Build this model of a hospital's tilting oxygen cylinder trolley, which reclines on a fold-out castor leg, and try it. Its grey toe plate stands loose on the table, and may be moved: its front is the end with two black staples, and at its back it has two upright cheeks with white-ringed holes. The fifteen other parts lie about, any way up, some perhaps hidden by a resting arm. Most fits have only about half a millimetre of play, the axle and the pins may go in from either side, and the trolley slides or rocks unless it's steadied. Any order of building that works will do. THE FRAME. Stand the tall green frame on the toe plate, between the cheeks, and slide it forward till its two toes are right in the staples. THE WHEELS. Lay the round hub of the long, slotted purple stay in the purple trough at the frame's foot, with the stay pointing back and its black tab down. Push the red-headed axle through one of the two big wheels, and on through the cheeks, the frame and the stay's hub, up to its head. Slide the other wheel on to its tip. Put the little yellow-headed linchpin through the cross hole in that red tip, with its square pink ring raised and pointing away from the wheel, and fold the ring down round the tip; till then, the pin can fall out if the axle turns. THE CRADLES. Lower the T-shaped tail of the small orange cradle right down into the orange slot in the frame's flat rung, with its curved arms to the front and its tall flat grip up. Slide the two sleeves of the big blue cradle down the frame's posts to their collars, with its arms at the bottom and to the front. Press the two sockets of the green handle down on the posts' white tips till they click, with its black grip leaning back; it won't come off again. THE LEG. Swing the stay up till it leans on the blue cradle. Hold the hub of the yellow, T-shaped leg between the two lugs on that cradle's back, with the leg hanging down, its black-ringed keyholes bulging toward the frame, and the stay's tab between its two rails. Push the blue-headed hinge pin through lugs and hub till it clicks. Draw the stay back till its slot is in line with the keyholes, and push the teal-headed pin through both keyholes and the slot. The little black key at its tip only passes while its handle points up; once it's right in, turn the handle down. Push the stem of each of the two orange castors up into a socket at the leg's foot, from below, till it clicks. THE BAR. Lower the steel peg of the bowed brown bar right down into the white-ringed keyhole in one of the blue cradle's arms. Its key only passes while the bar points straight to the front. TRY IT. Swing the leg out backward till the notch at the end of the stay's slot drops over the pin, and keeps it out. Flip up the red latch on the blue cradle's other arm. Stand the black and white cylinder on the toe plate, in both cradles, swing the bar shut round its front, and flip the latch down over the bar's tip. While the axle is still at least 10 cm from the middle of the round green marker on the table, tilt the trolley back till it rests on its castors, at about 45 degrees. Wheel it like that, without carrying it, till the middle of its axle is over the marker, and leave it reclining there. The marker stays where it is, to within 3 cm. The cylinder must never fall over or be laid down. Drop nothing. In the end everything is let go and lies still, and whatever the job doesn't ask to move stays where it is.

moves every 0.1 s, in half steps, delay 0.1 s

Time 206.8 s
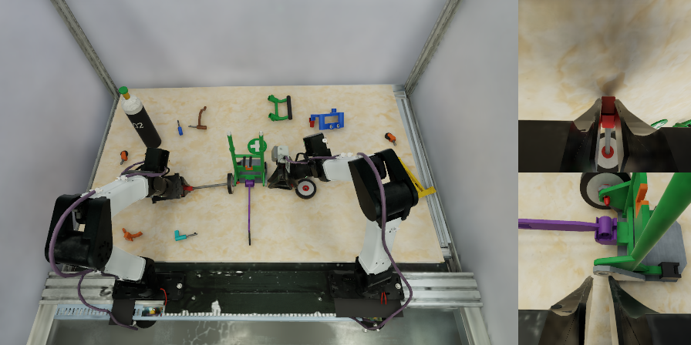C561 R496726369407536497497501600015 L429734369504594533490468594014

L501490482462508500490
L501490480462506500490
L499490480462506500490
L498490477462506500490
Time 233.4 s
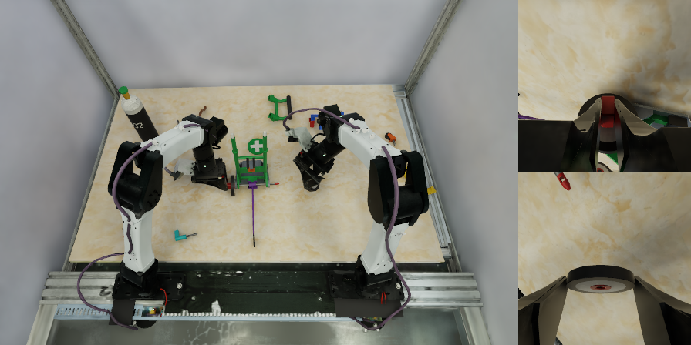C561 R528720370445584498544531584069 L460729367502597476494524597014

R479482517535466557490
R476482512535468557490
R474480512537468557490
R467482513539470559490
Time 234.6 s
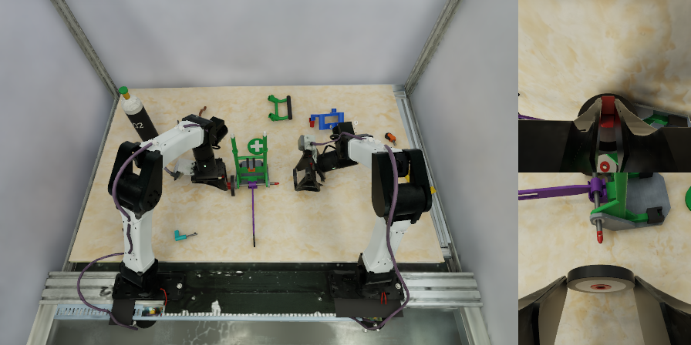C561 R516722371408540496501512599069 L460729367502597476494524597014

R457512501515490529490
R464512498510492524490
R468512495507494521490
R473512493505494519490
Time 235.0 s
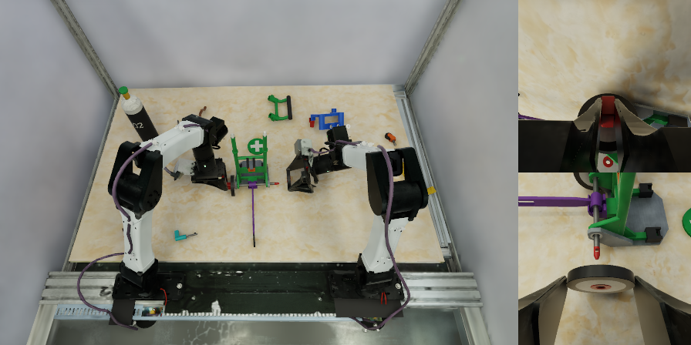C561 R510723372405532496497503600069 L460729367502597476494524597014

R473514489503494519490
R473514489501492516490
R476514488501492516490
R482512487500494514490
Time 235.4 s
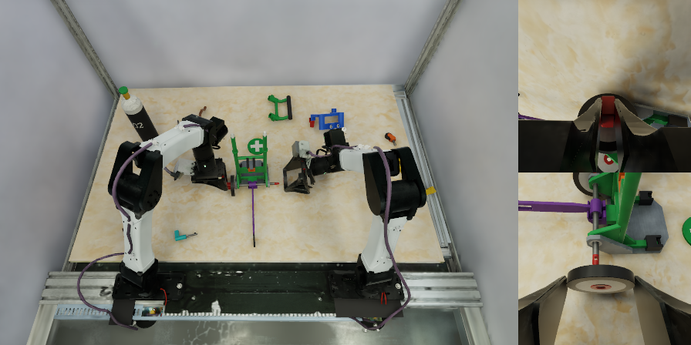C561 R508724371405530496496501600069 L460729367502597476494524597014

R488510488500494512490
R492508488498496512490
R492506488498494512490
R492508488498494512490
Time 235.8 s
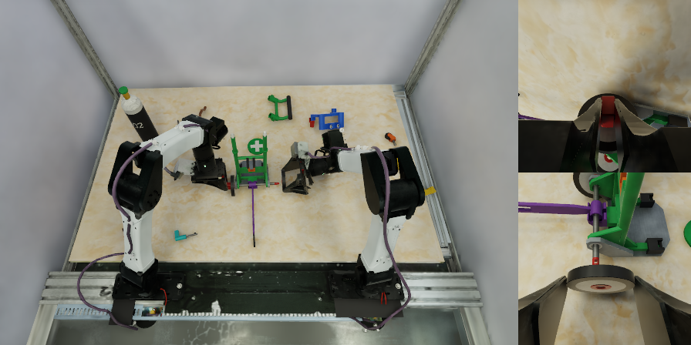C561 R507725371404529496496501600069 L460729367502597476494524597014

R494508489498496510490
R495506491499496506490
R497500495
R498496502
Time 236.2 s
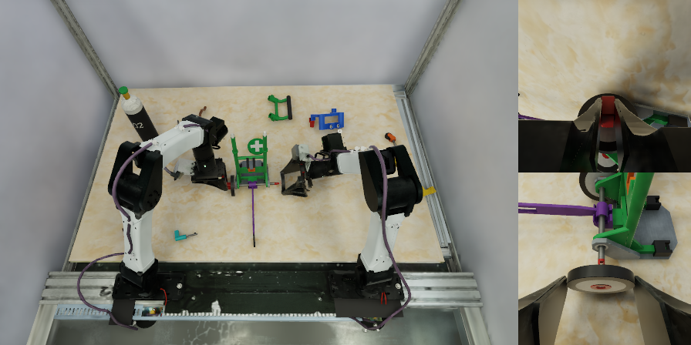C561 R506726370403524493494502600069 L460729367502597476494524597014

hold
R499498504
R499498504
R501498504
R501498504
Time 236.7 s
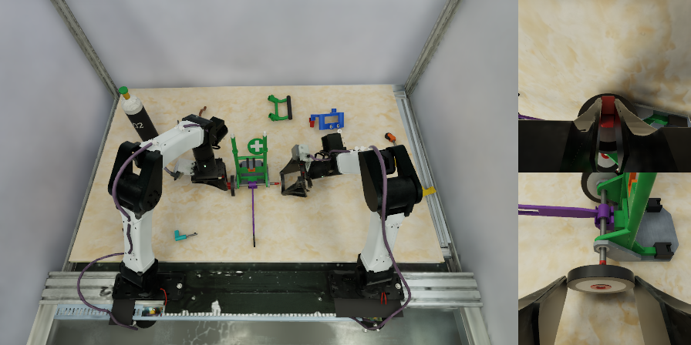C561 R506726369403524493493502600069 L460729367502597476494524597014

R501500504
hold
hold
hold
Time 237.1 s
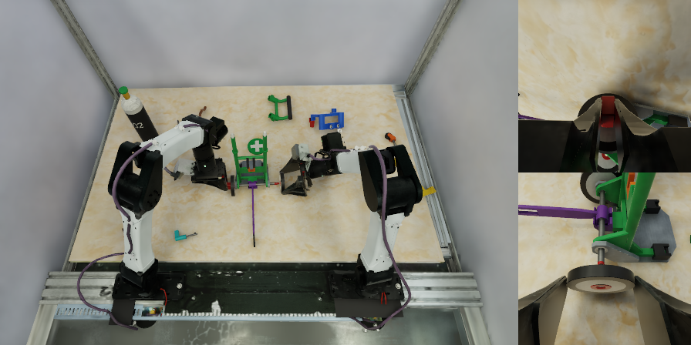C561 R506725370403524493493501600069 L460729367502597476494524597014

hold
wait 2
R496502501502502498490
R492502501
R486502500
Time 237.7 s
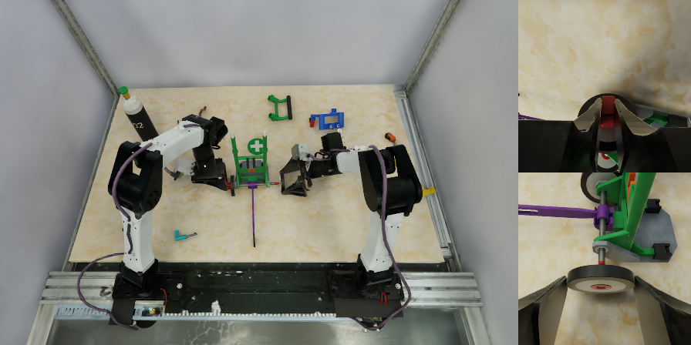C561 R506725370403524493493501600069 L460729367502597476494524597014

R484504497
R481504495
R477502492
R479500492
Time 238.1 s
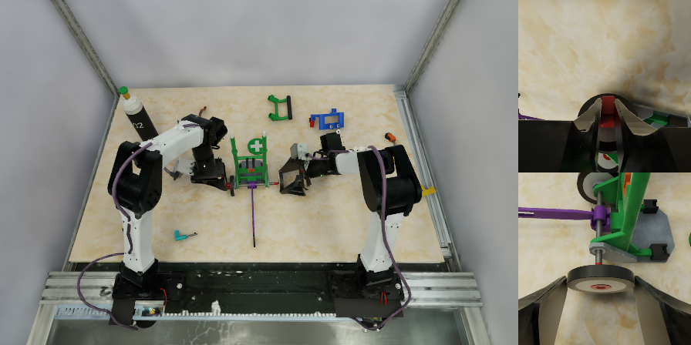C561 R505725370403524494494502600069 L460729367502597476494525597014

R483500491 L504500503
R485498493 L505502505
R494496499 L506502503
R498496500 L505502505
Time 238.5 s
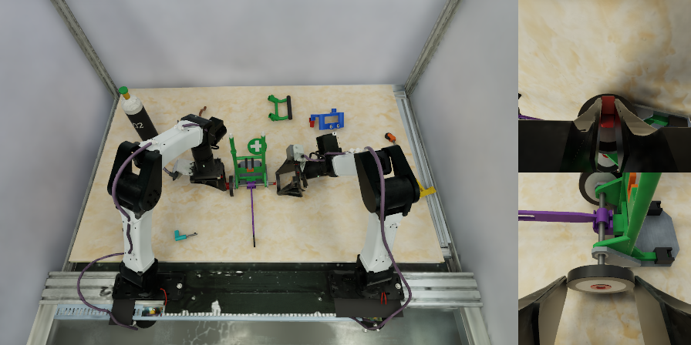C561 R502726370403525493493502600069 L459729366501597475494525597014

R498496500 L505500505
R498496500 L505500505
R500496498 L506500503
R500496498 L504500503
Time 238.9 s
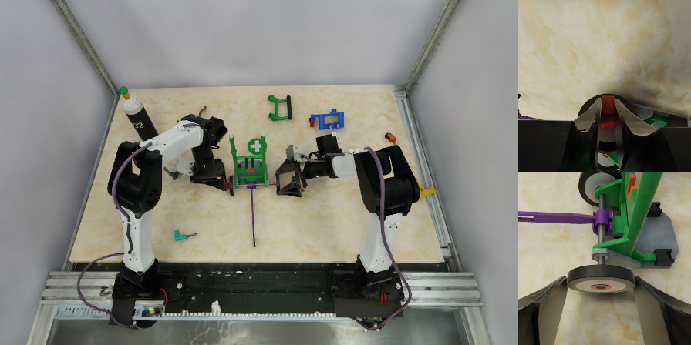C561 R502726370403524493493501600069 L460729367501597476494524597014

R502496498
R502496500
hold
hold
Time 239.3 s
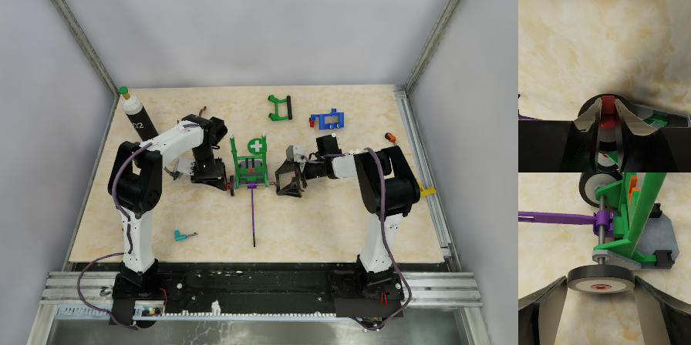C561 R502726370403524494494500600069 L460729367501597476494524597014

hold
hold
hold
hold
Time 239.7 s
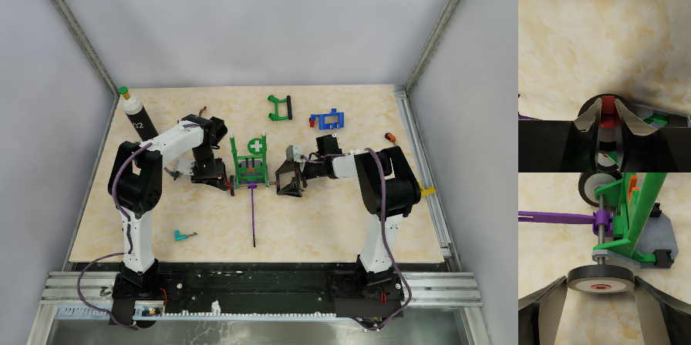C561 R502726370403525494494500600069 L460729367502597476494524597014

hold
R492498499
R486496500
R480496501
R476496500
R478496500
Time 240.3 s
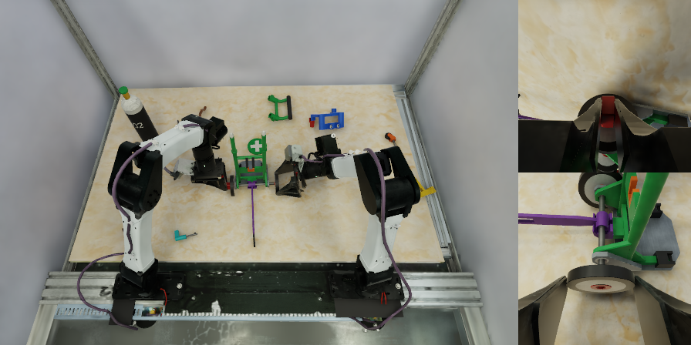C561 R501726369404526494494502600069 L460729367502597476495524597014

R478496500
R478496498
R480496499
R486496500
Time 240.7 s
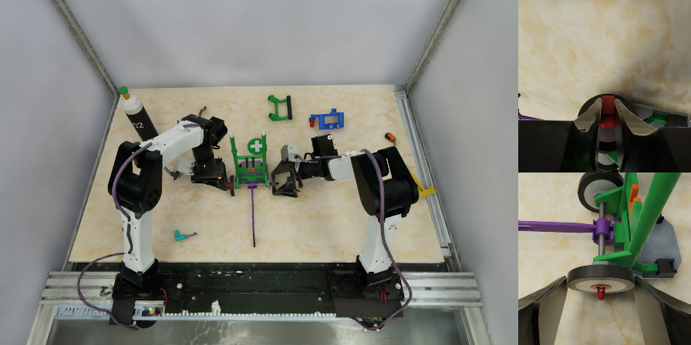C561 R498726369404526494494502600069 L460729367502597476495524597014

R490496500
R494496501
R494496501
R494496501
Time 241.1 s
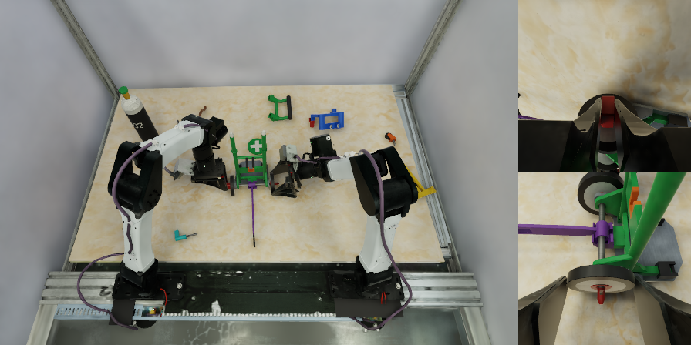C561 R498725369404526494494502600069 L460729367502597476495524597014

R494496501
R494496501
R496496501
R498496502
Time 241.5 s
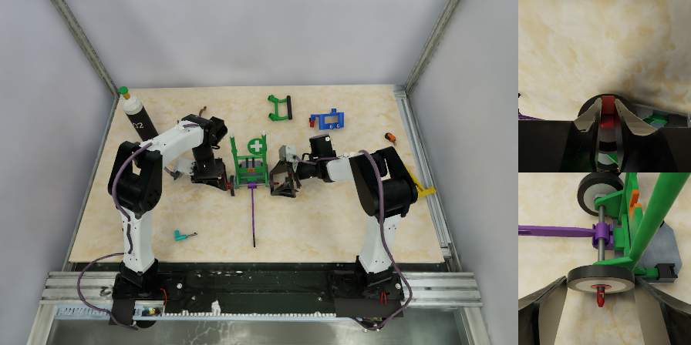C561 R497725369403525494494502600069 L460729367502597476495524597014

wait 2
R500498500
R500500500500500500490
R500500500500500500519
R500500500500500500519
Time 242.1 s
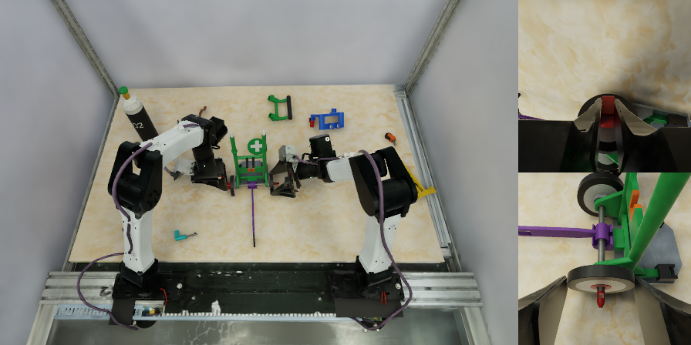C561 R497725369403525494494501600070 L460729367502597476495524597014

R500500500500500500517
R504504499
R504506499
R504506499
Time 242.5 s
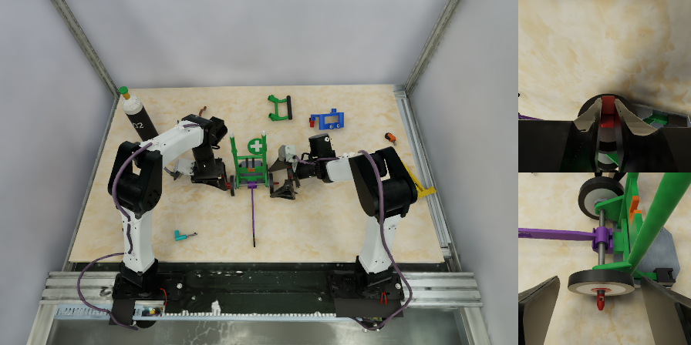C561 R497725369403524494493500600087 L460729367502597476494524597014

R504506499
R516500501496504497500
R526494502496506497500
R542488503496512497500
R553482501496514497500
R568484495495526495460
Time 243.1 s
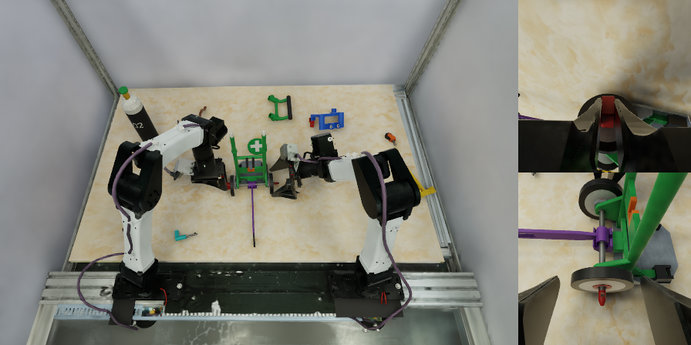C561 R500722369403525497497501600087 L460729367502597476494524597014

R574484492493534493460
R577492487491544492460
R575494498493554491485
R570500506493560491489
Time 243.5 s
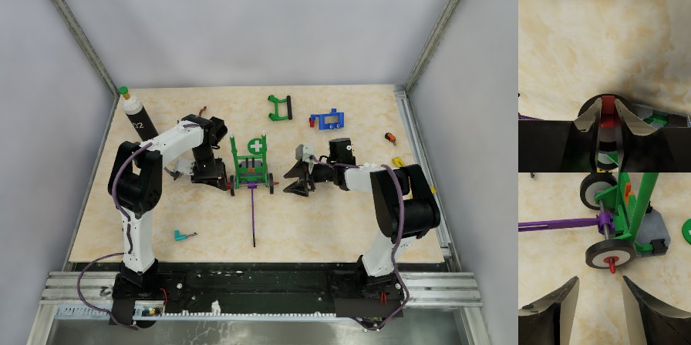C561 R511718364404526511513504599037 L460729367502597476494524597014

R567502513493562493500
R568500519493564493500
R571498522495566493500
R572498520495568493500
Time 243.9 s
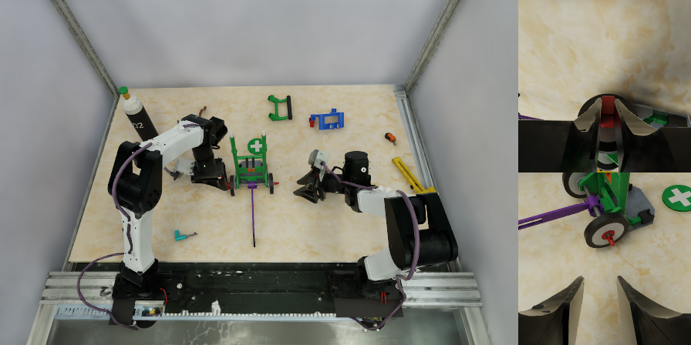C561 R518717362409529531534508594034 L460729367502597476494524597014

R574500516493570493500
R576502517491570494500
R581506515491570494500
R583510514489572494500
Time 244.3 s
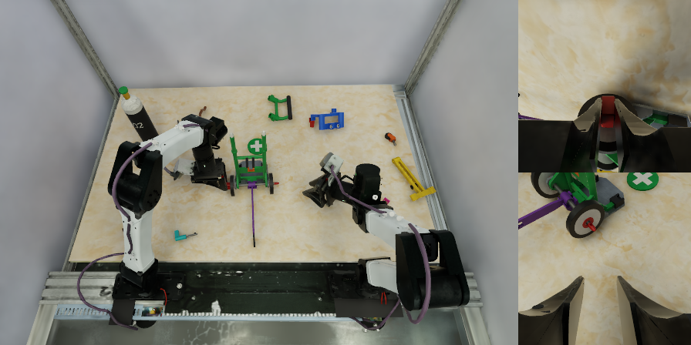C561 R527714361423530557561507579034 L460729367502597476494524597014

R584516508485572493500
R584520504483572493500
R585524500481570495500
R588530496479572494500
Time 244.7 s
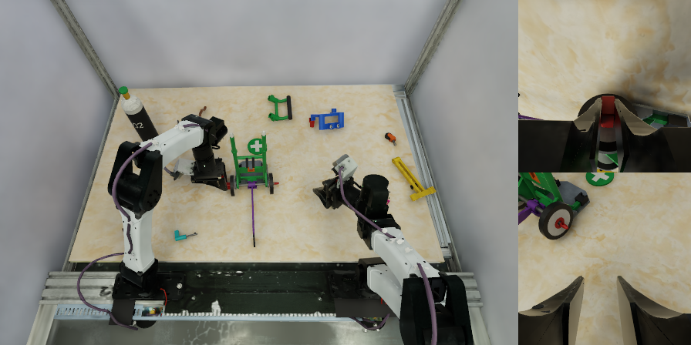C561 R535712361439531573578507562034 L460729367502597476494524597014

R590534493477572494500
R593534491477574494500
R591532489477572494500
R589534487479572494500
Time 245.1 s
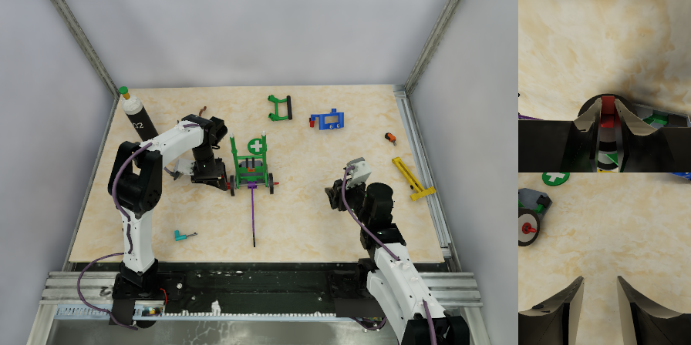C561 R544711359462534586593509537034 L460729367502597476494524597014

R592532485479572494500
R594526485481572493500
R596520484481574493500
R596512486483574491500
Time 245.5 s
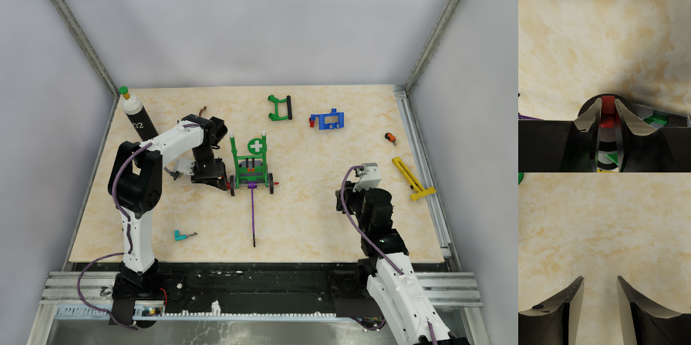C561 R553714357486541590599511510034 L460729367502597476494524597014

R596502486487574492500
R597488488491574490500
R597484488493574491500
R598484486494574489500
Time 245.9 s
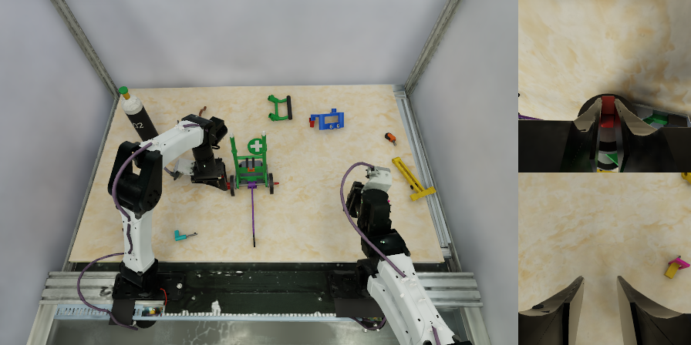C561 R564715354515548587597509478034 L460729367502597476494524597014

R598486484492574488500
R577488487494558489500
R575490490496554489500
R570492491500552488500
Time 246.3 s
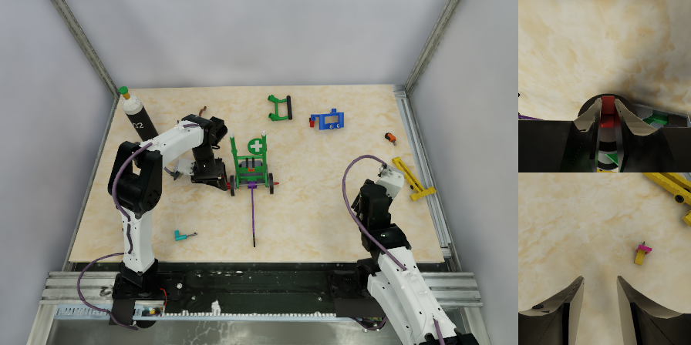C561 R572716352534551579590506457034 L460729367502597476494524597014

R572494494500550488500
R561492496500542488500
R555488499502536488500
R548486504504530488500
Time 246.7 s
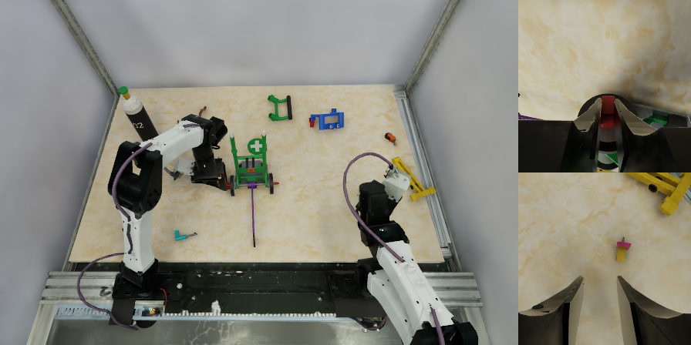C561 R577719350547554570582503443034 L460729367502597476494524597014

R544488505506528489500
R543488507506528489500
R543488507508526489500
R544494505506526489500
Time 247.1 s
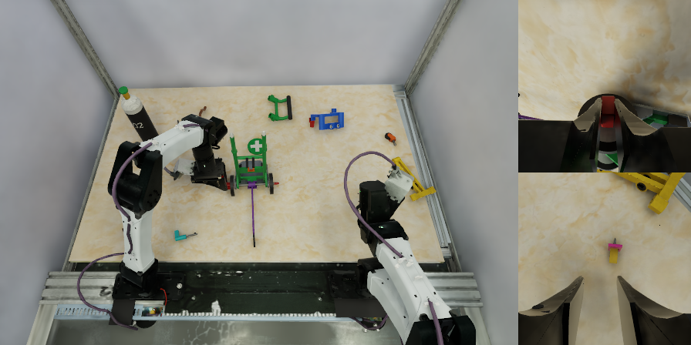C561 R580719350550554568579503439034 L460729367502597476494524597014

R540492505504524488500
R534494502504520488500
R530492501504518488500
R529490499504516488500
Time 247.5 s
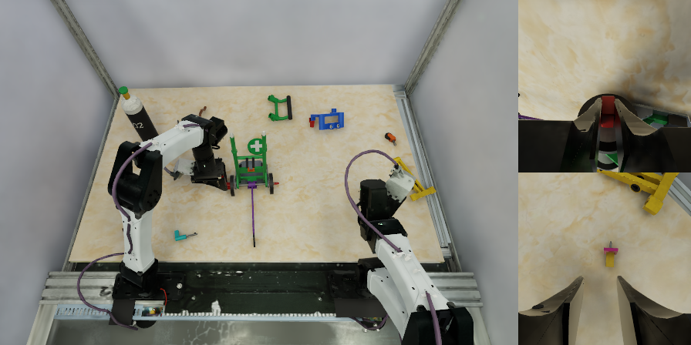C561 R581720351553553566577503436034 L460729367502597476494524597014

R529492497502516488500
R529494497502516490500
R527494496502514490500
R521496497501512492500
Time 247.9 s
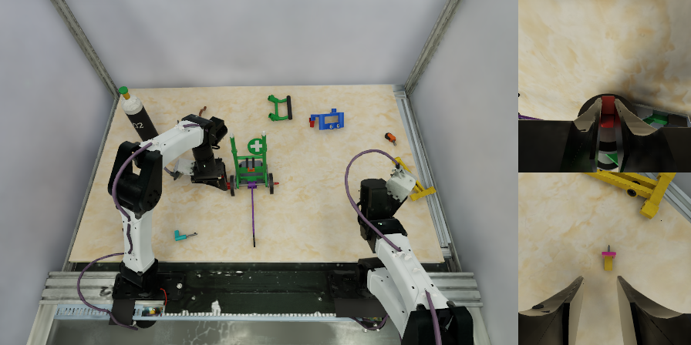C561 R583719351557552564574501433034 L460729367502597476494524597014

R513496496501508494500
R507498497
R503502496
hold
